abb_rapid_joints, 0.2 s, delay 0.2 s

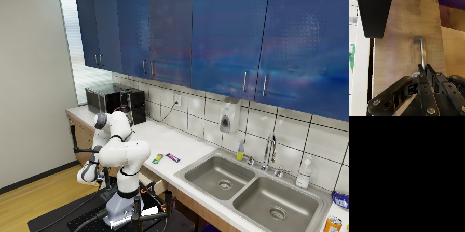R joints 66 69 24 -107 -73 87 77, 179 339 65, 79 -51 -34, -39 1 -92, 8. Camera -471 -833 1081, 65 67 -35, 72 -70 0
MoveAbsJ [65.9,68.7,24.4,-107.0,-73.1,86.6,76.9], vmax, fine, tool0;
g_MoveTo 8.4;

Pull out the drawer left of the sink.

MoveAbsJ [67.7,70.7,25.1,-104.3,-70.0,83.9,76.9], vmax, fine, tool0;
g_MoveTo 0.2;
